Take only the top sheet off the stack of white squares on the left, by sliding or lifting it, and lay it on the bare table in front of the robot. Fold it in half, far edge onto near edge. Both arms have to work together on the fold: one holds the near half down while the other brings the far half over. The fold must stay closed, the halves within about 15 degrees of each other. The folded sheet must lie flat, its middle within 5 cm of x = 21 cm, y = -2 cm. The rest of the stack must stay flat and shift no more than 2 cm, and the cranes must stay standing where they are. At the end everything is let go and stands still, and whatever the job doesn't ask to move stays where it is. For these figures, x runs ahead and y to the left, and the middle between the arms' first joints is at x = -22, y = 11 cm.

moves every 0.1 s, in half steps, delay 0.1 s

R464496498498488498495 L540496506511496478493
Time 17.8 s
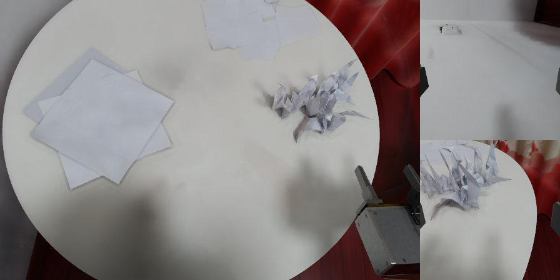C568 R584624288495536593600502504080e602600138 L379621279498537593504593463080e408604134

R428494495494476494495 L584494512522490457492
R402492495494468492491 L598504509522490453489
R388490497494462492492 L604506507522492451491e423490466
R374490500492458492488 L608506507520496453488e386508489
R364490504494454490490e518546595 L606506507520496455490
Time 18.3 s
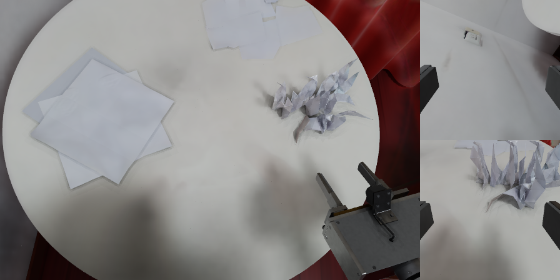C568 R558623286470545584594499534063e610604150 L400617283497514599548587489061e401602129

R351490511494450490487 L606500509524494455488
R345494515492450490489 L604498511524494455490
R343494523494448492487 L582510508500502466492
R337498526494448492489 L558520503477510477494
R348504533494452492488 L544520498471510475493
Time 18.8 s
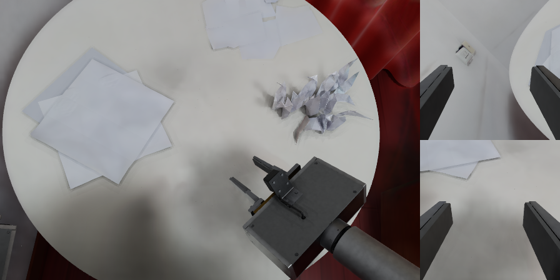C568 R517625287440556557567497574042e606615185 L422619285500509600574567494046e397604134

R354506535494452494490 L544522498467510470494e689436477
R368510538494456494489 L546524498463508468492
R380514538496462494492e420486622 L542526500459504468493
R398514535496468494492e425480601 L554532501449512472491e291596592
R412516532496472496494 L550542500439510469493e266610623
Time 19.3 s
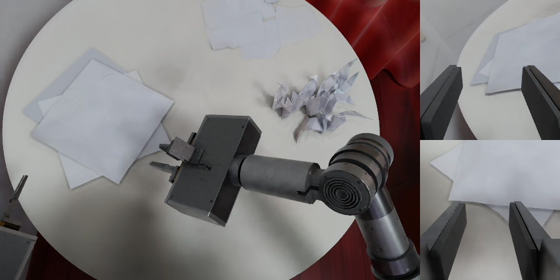C568 R486629293427562529536500593025e590617216 L434624284518528594586543471034e419598132

R449506520500484498500 L540536504443504473492e251612642
R486498509 L546516508459502482494e241604646
L546512510463502486493e235596646
L546512508464504490495e231588647
R502504502 L526500509478498499500e232574620
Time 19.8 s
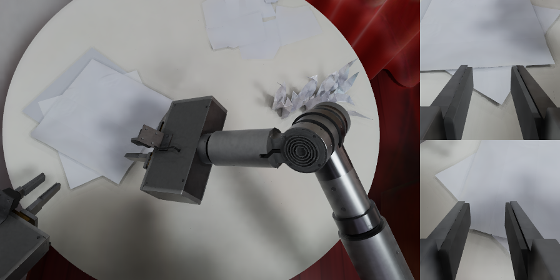C568 R477630296426563521527500596021e583614226 L445634283542553574586502449022e418607147

L512492509492494508500e233562590
L508496500492492510500e234556578
L508498500492492510500e234556576
L506498500492492510500e232556575
L504498500492492510500e232556575
L504498500492492510500e232556575
L504498500492492510500e230556575
L502498500492492510500e230556575
L502498500492492510500e230556575
L502498500492492510500e230556575
L502498500492492510500e230556575
L502498500492492510500e230556575
L502498500492492510500e230556575
L502498500492492510500e230556575
L502498500492492510500e230556575
R478514497498500498500 L504516508504512496500
R456530496498500494500 L507532516508524492500
R442546493496500492491 L501550520506522498494e372540540
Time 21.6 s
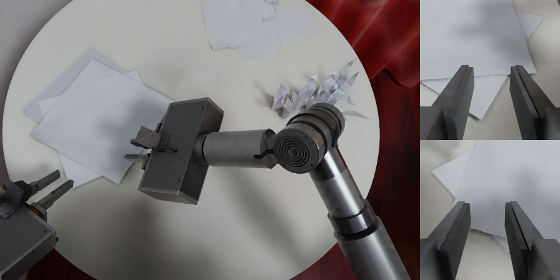C568 R475633296427565521527500596021e581614226 L450635285551551569582496442022e414611154

R438556491496498492491 L501558522504518504494e384530543
R454556492498498494494 L501556512502514506500
R472556495498500494500 L500548508500508502500
R488538495 L502532504e459504512
R496520496 L498522502e462502506
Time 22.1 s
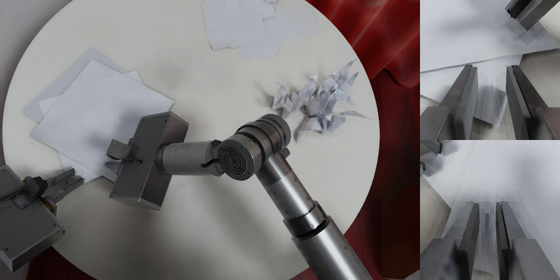C568 R464647296432570519527500596010e572613227 L450647289559549564574498433017e394617161

R498514498 L498514500
R500510498 L500510498
R500504498 L500506498
Le488500501
Le488500501
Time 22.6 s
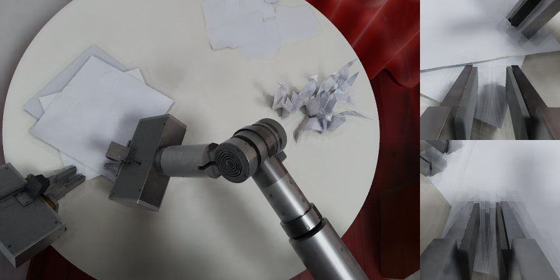C568 R464649296431570520527499596010e572614226 L450648290559548564574499433017e389617163

hold
hold
hold
R518504497
R536504494498498500500
R552506492498496500500
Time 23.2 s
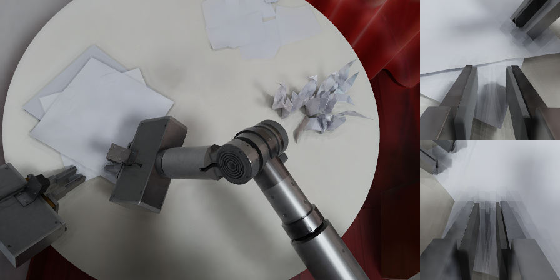C568 R466649294430569518526501597010e575614225 L450648290560548564574499432017e388617163

R562506493
R572506491500498498500
R581506488500496498500
R589504488500496500500
R595506488500496500500
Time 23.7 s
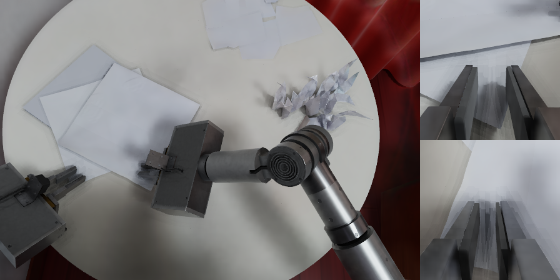C568 R484649291429569515521500598010e589615221 L450648290560548564574499432017e388617163

R597506487500496498500
R599506485500496498500
R597504481500496498500
R595506478500496498500
R595506476500496498500
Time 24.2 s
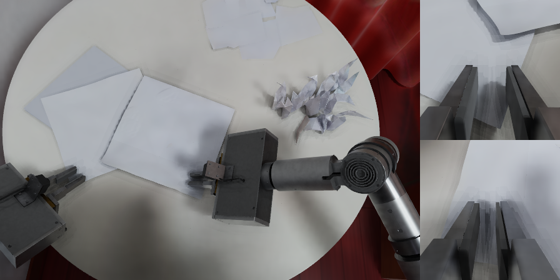C568 R508649287429569512516500599010e607614214 L450648290560548564574499432017e388617163

R595506472498496498500
R588506470
R580506468500498498500
R572506465500496498500
R562506469
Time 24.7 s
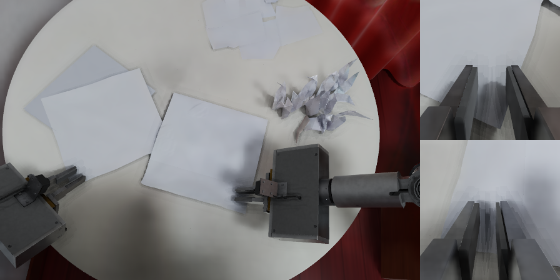C568 R529649279429569509512499599010e622611205 L450648290560548564574499432017e388617163

R551506470498498498500e530488465
R543506472
R523502485
R508504494
R502504498
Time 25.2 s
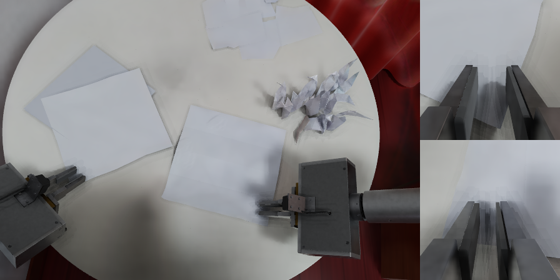C568 R537649274429570508511500599010e629608199 L450648290560548564574499432017e388617163

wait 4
R502492498 L498492500
R502482498 L500482500
R495472516494514496500 L538472504502498498500
R491464532488532491500 L578466506506498496500
R481466555487544485507 L628468506508500492500e566496511
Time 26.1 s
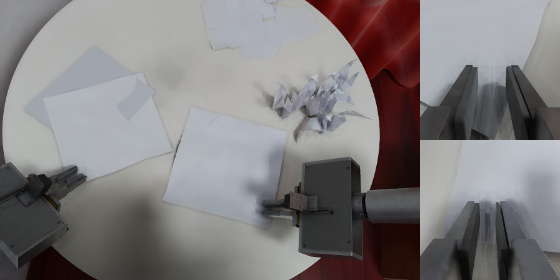C568 R538647275432573510520505598010e627608201 L454647290558549565574500433017e392617164

R471472573485552483507 L656478507508500492500e577492516
R464476592483560481508 L666488508508502492500
R457480602479566481506 L672494508508502490500
R451480608479568481507 L640510507506500490504
R451488606479568479506 L606520505504500492500
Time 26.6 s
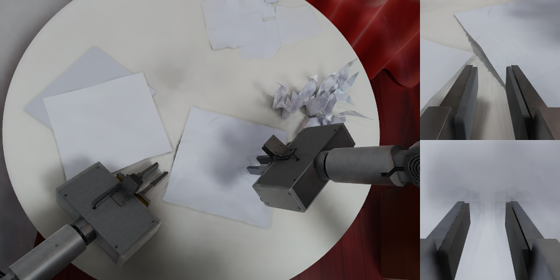C568 R532643300464589527577513562026e604610224 L497644292562539569575499434019e412615167

R445492606479568481507 L556528501
R447496602479566481505 L518524499
R456504592481560483506 L502518500
R456510580481554485505 L500510500
R467520557483544487500 L500506500
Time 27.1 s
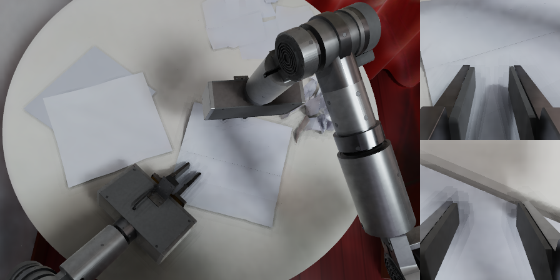C568 R523646324497598519600502502037e573600249 L504648293563536569574499433020e415614172

R476528539486536489500 L498502500
R485522519492520494500
R492514504
R498510500
R500508500 Le508496494
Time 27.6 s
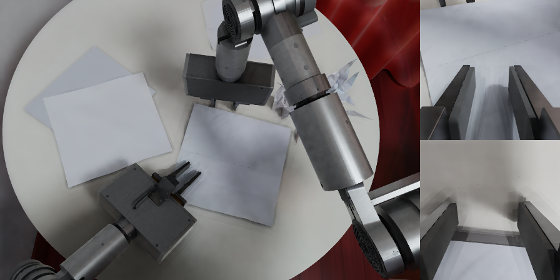C568 R520651330505599513599497486037e561592257 L504648293563536569574499433020e415614172

R500504500 Le508496494
hold
hold
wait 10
R494500494
R490496490
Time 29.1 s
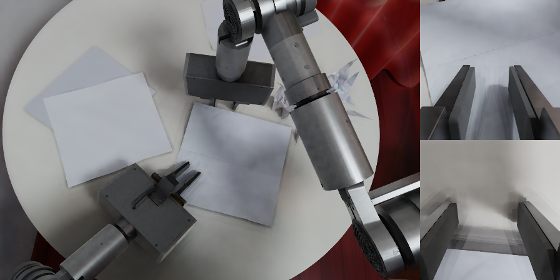C568 R520651330505599513599497486037e561592256 L504648293563536569574499433020e416614172

R491496488
R490496490
R492494492500500508500
R496488494501500516500
R500484490501500524500
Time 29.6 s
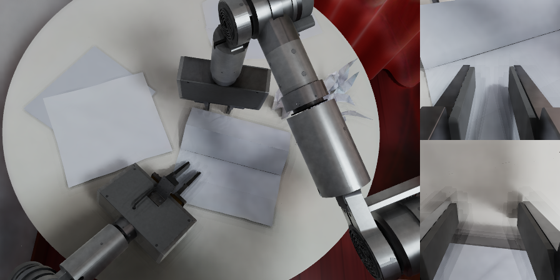C568 R517649327501599513599501487037e561593255 L504648293563536569574500433020e416614172

R503482488499500530500
R503486488497508528500
R505490488495516526500
R503488484489526518500
R503488482486536509500
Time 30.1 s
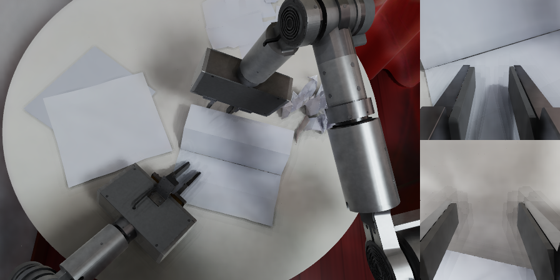C568 R517645323477597510593525475037e568599249 L504648293563536569574500433020e416614172

R495472478492526506500
R493462472498512502500
R497476486
R498494498
hold
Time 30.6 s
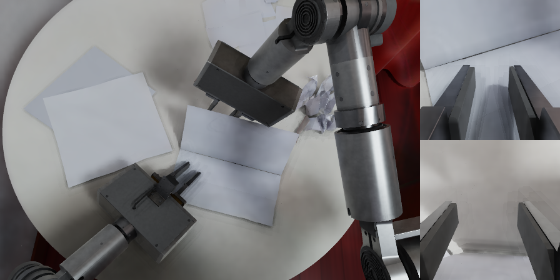C568 R517639319476597510589526462037e567600248 L504648293563536569574500433020e416614172

hold
hold
hold
R499490488 L502498500
R497480474502500496500 L500496500
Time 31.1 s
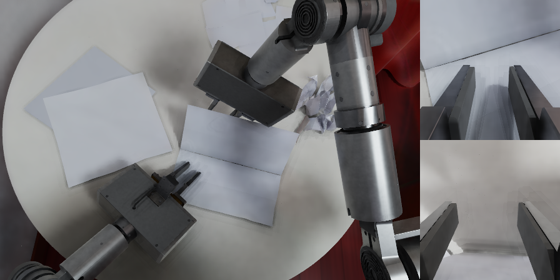C568 R517638318477597510589525462037e567600248 L504648293563536569574500433020e416614172

R497480478504500496500 L502496506
R497484484504500496500 L503498512502502500500
R500490492506498492500 L503498524502504500500
R500492498507496488500 L502500534500506502500
R500494500507498488500 L502502538
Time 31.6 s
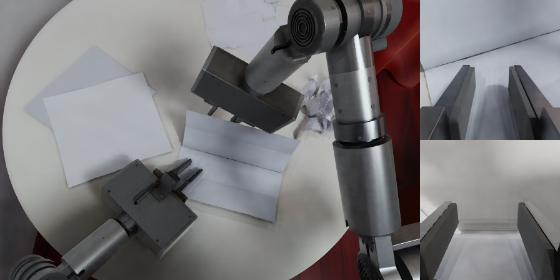C568 R517635314483598514591521463037e566601246 L505648297565536567572499431020e415615176

R498494500509498488500 L500498540502504500500
R498498498504498490500 L503496530e474508549
R498498500 L499498522
L499498512
L500498504
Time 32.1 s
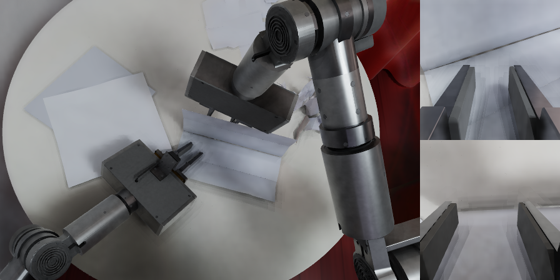C568 R517634314489598517592517465037e565601247 L505648303566536566571499430020e411616186

hold
hold
R497502484500498494500
R494506468502496490500
R486512457503492488500
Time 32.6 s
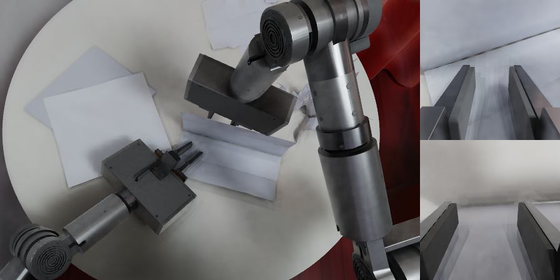C568 R516634311492598518593513466037e564601245 L505648303566536566571499430020e411616186

R486520453501490486500 Le487502511
R488518465503492488500 L498488492e490502498
R491516476504494492500 L495478482
R493514482502496494500 L457482474500504498500
R495514484502496496500 L419492472
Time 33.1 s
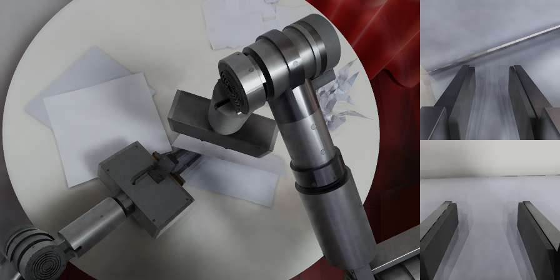C568 R514638303501598520596505472037e562604241 L504646301566536565570500429020e408616185

R497518486502498494500e506504496 L394500491500504502500e396514495
R499524486502500490500e504502498 L392498503498506502500
R498530496504498492500 L417492510
R498536500 L447490510502502502500
R502534500502500498500 L478492503
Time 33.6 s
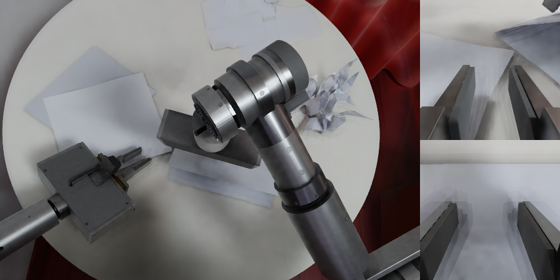C568 R512645301505597523597501474037e563606239 L480644299569537562567499426020e386619183

R504530504504500498500 L496496502
R504522502
R504516500
R502508500
hold
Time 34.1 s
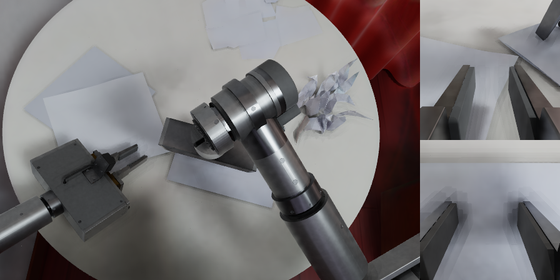C568 R513649302506597525597501474037e564607237 L479643299569537562567500426020e384619184

hold
hold
hold
R500486500 L500496498500500500512
R500472500 L500492498500500500512
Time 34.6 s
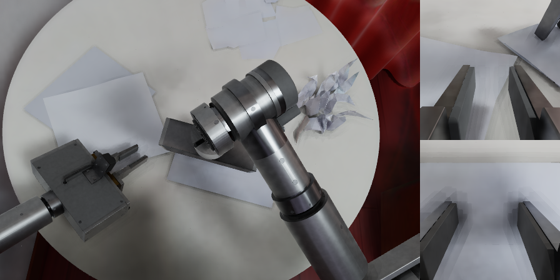C568 R513649301506597524597500474037e566608237 L479643299569537562567500426029e384619184

R520444491506490500515 L502488500500500500521
R543418480512478499515 L502486500500500500518
R584426466516474499519 L500484500500500500522
R612436453518470499516 L500484502500500500518
R618460452516474497516 L500486502500500500516
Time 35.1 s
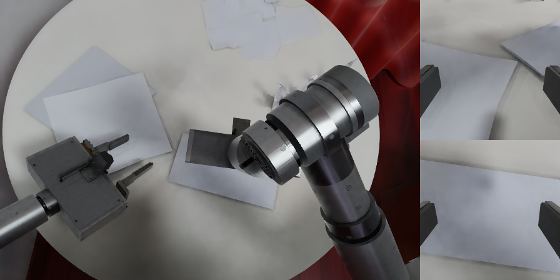C568 R525633295501594534600502491066e576609237 L479640299569537562567501425066e384619184

R608470457514478499512 L502490500500500500512
R565488475508488498500 L502494500
R524500495 Le492500506
Le492500506
hold
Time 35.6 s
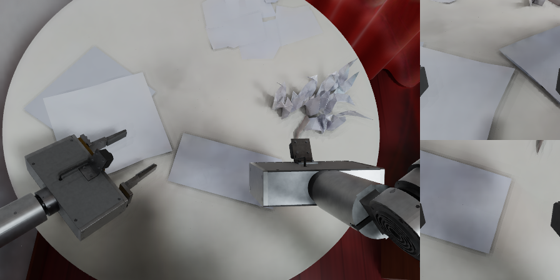C568 R542628288498591541600500504080e596611230 L480638299569537562567499425080e385619184

hold
hold
hold
hold
hold
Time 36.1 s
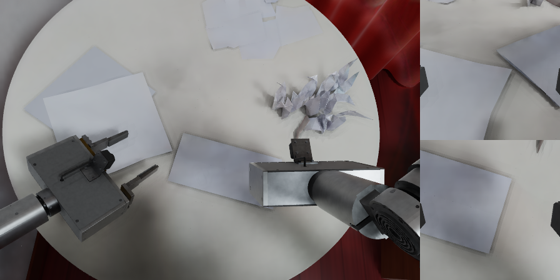C568 R542628288498591541600500504080e596611230 L480638299569537562567499425080e385619184

hold
hold
hold
hold
hold
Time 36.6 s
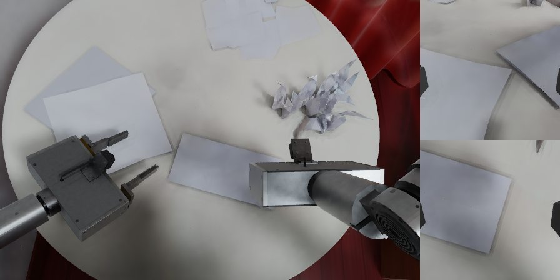C568 R542628288498591541600500504080e596611230 L480638299569537562567499425080e385619184

hold
hold
hold
hold
hold
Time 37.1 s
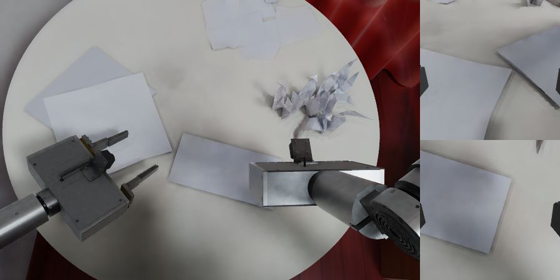C568 R542628288498591541600500504080e596611230 L480638299569537562567499425080e385619184

done
